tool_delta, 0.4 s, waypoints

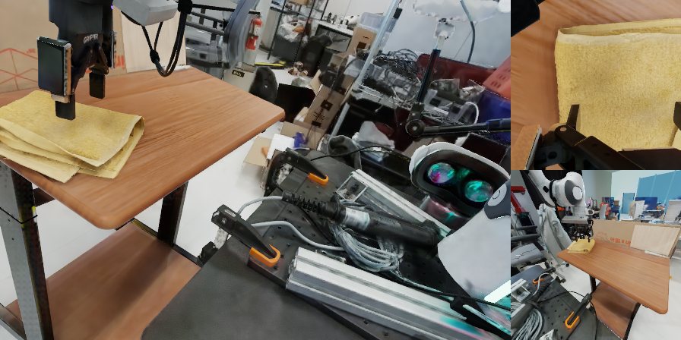R -197 227 422, 2 100 -2, -2 -2 -100, 89. Camera 272, 15 52 84, 96 -28 0

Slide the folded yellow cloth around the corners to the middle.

R495499517500498501500
